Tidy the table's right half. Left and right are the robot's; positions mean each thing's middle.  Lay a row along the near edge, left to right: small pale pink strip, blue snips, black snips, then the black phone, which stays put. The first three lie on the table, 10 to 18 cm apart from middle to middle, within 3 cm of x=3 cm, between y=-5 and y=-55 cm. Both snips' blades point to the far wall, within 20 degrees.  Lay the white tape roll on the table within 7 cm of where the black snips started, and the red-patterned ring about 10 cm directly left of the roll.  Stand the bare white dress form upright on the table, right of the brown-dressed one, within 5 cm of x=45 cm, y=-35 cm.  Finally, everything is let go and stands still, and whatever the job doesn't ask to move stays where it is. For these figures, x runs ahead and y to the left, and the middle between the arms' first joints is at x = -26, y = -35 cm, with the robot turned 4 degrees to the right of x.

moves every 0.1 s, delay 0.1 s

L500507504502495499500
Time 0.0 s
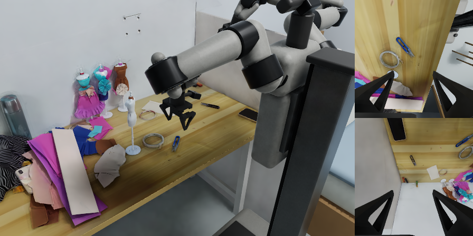C533 R554611558481595523422500437089e648573541 L497663485499600500567501426089e491576409

R499498499 L500512509504490498500
L500522514506484496487
L501529517507480495487
L502535518507477494484e495543512
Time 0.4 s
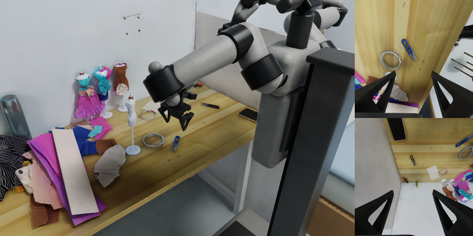C533 R554611558481595523422500437090e648573541 L496668490501600508579504439079e489584411

L505538518508476493491e499547510
L503534518508477494488
L503532516507479494492
L507529508504484494492
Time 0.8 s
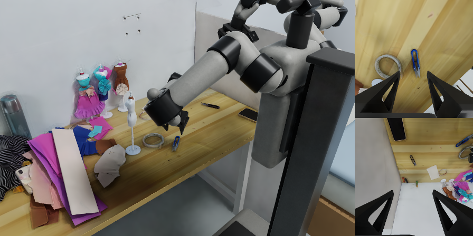C533 R554611558481595523422500437090e648573541 L495681498503598521595504469060e489602413

L506522504503489496500
L503509503502494498500e502507500
L501502503e499498502
L500498503
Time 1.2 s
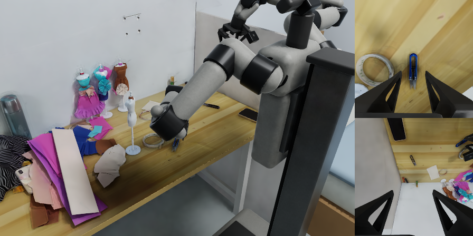C533 R554611558481595523422500437090e648573541 L497690498505597524599500483054e491612413

L498496504
L499498502
L500498502
L500499502
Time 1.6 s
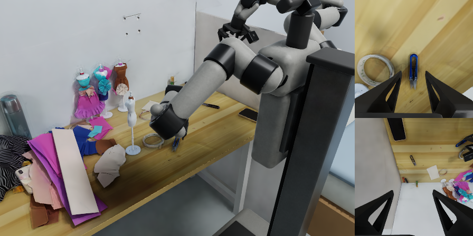C533 R554611558481595523422500437090e648573541 L496689499504597525599500483054e491611413

hold
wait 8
L500502500
L500505499500501500500
L500506499
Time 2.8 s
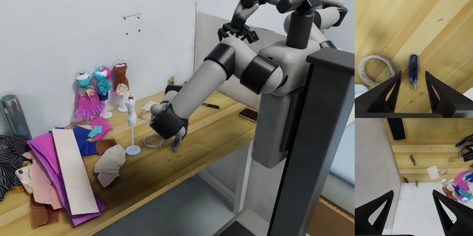C533 R554611558481595523422500437090e648573541 L496689499504597525599500483054e491611414

L500504499
L500504500
L501506500500501500500
L501508499
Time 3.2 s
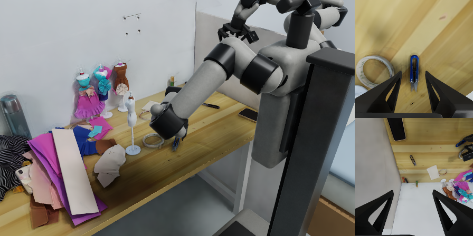C533 R554611558481595523422500437090e648573541 L496691499504597525598501482054e491611414

L501505498
L501505499
L501506499
L501507499
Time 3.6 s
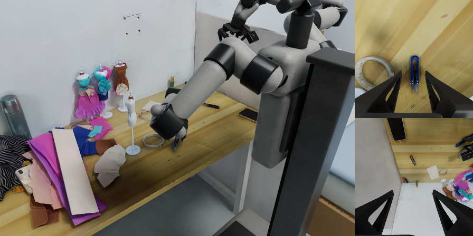C533 R554611558481595523422500437090e648573541 L495692499503597526598502482054e491612414

L502508498
L503508498
L503509498
L503508498
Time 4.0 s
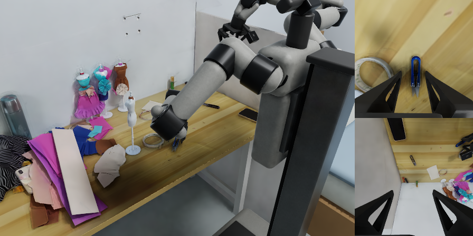C533 R554611558481595523422500437090e648573541 L495694499503597526598502482054e492613414

L503508498
L500500500
hold
L500500499
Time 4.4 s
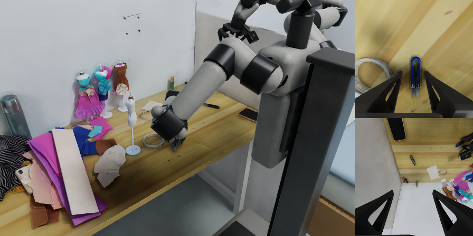C533 R554611558481595523422500437090e648573541 L495695499503597526598501482054e492613415

L501500498
hold
L501500499500500500460
L500500499500500500460
L500500499500500500462
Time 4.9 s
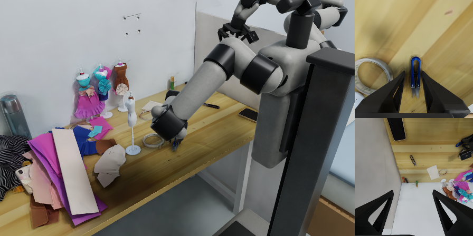C533 R554611558481595523422500437090e648573541 L495695499503597526598501482029e492613415

L500499500500500500482
L501500500500500500484
L501500500500500500484
L501500500500500500484
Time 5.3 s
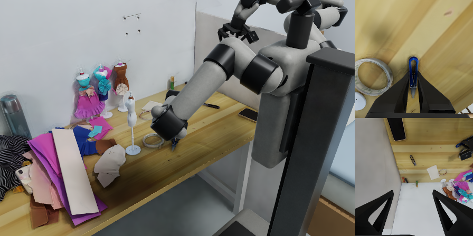C533 R554611558481595523422500437090e648573541 L496695500504597526598501481017e492613415

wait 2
L501492500
L502483500
L505470502
L510464503
L506475505
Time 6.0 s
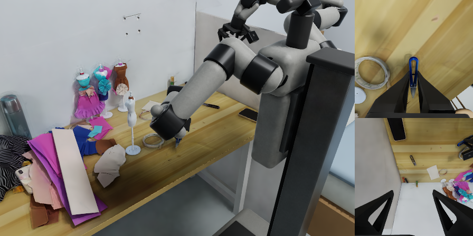C533 R554611558481595523422500437090e648573541 L500688499506597525598499481017e491612414

L498491503
L495499500
L495500500
L495500500
L495499500
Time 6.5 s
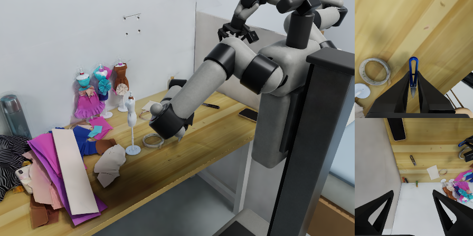C533 R554611558481595523422500437090e648573541 L502683500506596526598499481017e491611414

L496499500
L497499501
L497499501
hold
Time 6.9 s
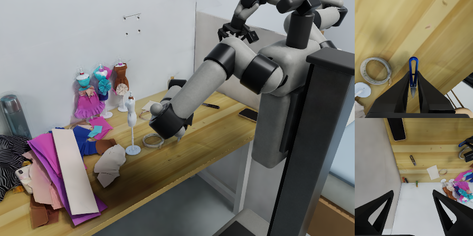C533 R554611558481595523422500437090e648573541 L501683500505597525598500481017e491611414

hold
hold
hold
L504501500500507500490
L508501501500514500490
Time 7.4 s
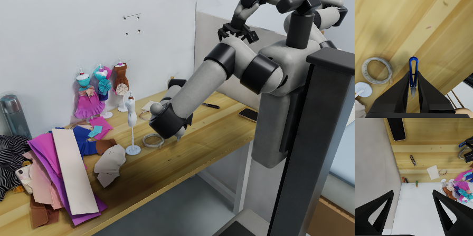C533 R554611558481595523422500437090e648573541 L500683500504597526598501480017e491610414

L516501501500523499490
L516501503500529500490
L515500502500532500490
L514499504500532500490
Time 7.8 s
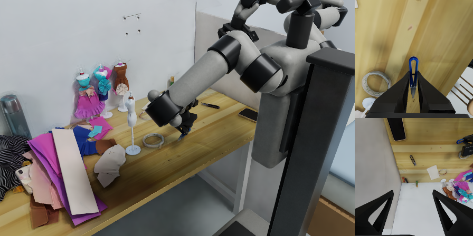C533 R554611558481595523422500437090e648573541 L507684501513597523585501447017e489601416

L516500503500532500490
L517501502500533500490
L521501502499534499490e499487512
L519501502499533500490
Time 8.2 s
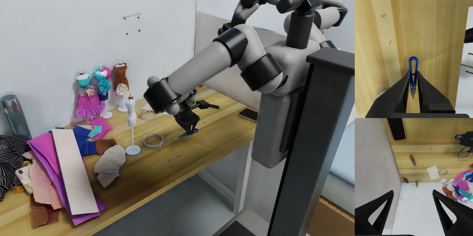C533 R554611558481595523422500437090e648573541 L512685501522597514552501414017e488594419

L518501503500533500490
L520502502500533499490
L521505499498533499490
L521506499498533500490
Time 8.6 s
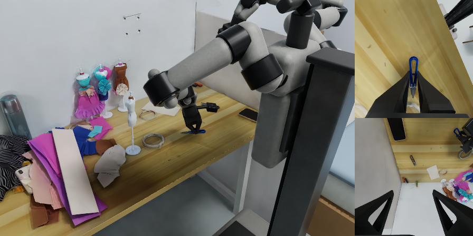C533 R554611558481595523422500437090e648573541 L519685503526597503507501400017e488592425

L520506501499533500490
L519508500499534499490
L517511499499533499490
L515512500499533500490
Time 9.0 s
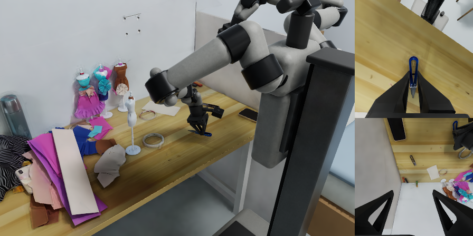C533 R554611558481595523422500437090e648573541 L525688503524597491460501408017e488595433

L512512499499528500490
L509511499499524500490
L505511498499515500490
L504511499499507499490
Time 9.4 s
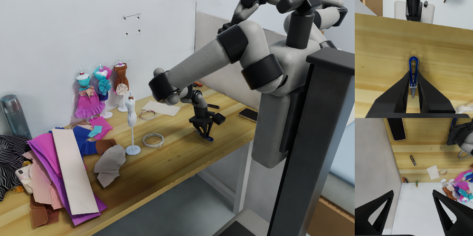C533 R554611558481595523422500437090e648573541 L528692504518597482429500429017e490599441

L504507498499503499490
L504504497
L504501498
L504501498
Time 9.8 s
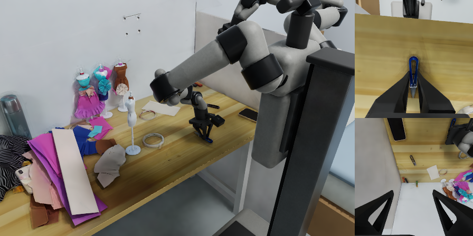C533 R554611558481595523422500437090e648573541 L527694504517597481427499432017e490601443

L504501498
L504501498
L503501498
L502501498
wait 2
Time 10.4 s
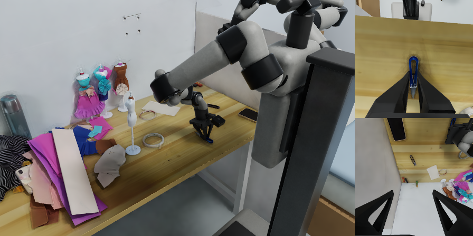C533 R554611558481595523422500437090e648573541 L528694503517597481427500432017e490601443

L500500499500500500522
L500500500500500500522
L500500500500500500518
hold
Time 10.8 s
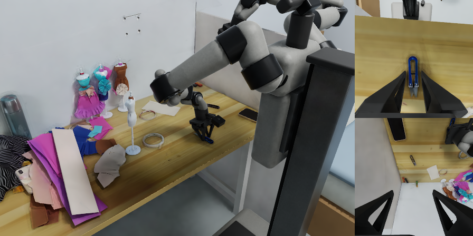C533 R554611558481595523422500437090e648573541 L528694503517597481427500432036e490601443

hold
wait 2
L500487502501499501500
L501473504502498502500
L503470527505494507500
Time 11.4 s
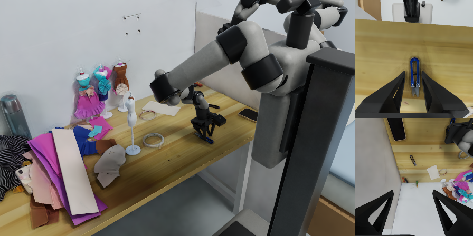C533 R554611558481595523422500437090e648573541 L530692504518597482426501432037e490600444

L502475549507491512500
L510486563508491512507
L514491570509492511507
L512498570509491512507
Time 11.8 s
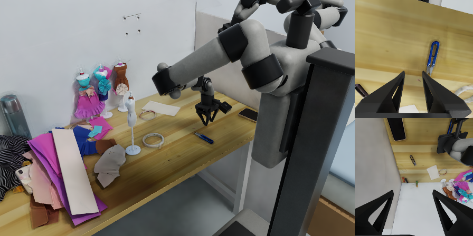C533 R554611558481595523422500437090e648573541 L532684523505600492436497423042e493599452

L513499569508491512500
L518500568508491511505
L518499570509490511500
L518501566508491510505
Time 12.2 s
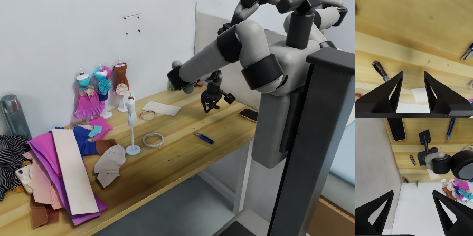C533 R554611558481595523422500437090e648573541 L535685547489599503446496416048e502604468

L518503563508492509500
L516505548506493507500
L515506534505495504500
L511503518503498501500
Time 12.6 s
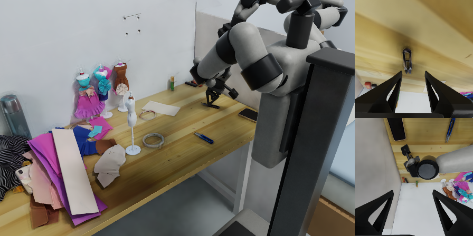C533 R554611558481595523422500437090e648573541 L540687573472595511457498410052e522608486

L504500506
L499499502
L499499502
L499499502
L498500501
hold
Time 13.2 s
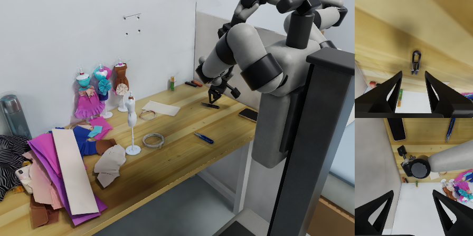C533 R554611558481595523422500437090e648573541 L542688575472595512458499409052e527608489

hold
L500507496501502500500
L500514492501504500500
L499519491499504501500
L500519495
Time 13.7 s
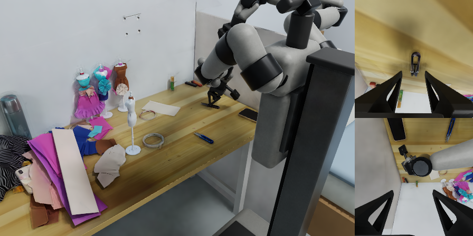C533 R554611558481595523422500437090e648573541 L541691574472595514457501410052e526609488

L501511498499501500460
L506503499500501499460
L505499500500501500463
L504500500500501500483
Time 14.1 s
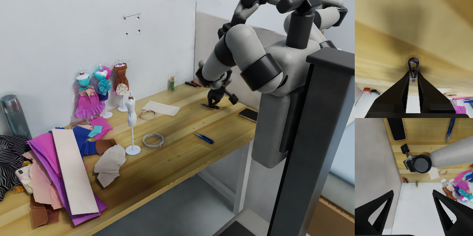C533 R554611558481595523422500437090e648573541 L540695573472595513457500410018e526611487

L503501499500501500484
L503500499500501500484
L502501499500501500484
hold
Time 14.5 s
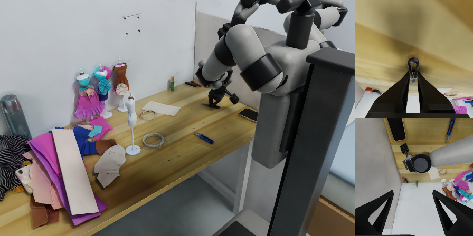C533 R554611558481595523422500437090e648573541 L541694573472595514456500410017e526610487

hold
L501492499
L501483498
L501471491
L496463484
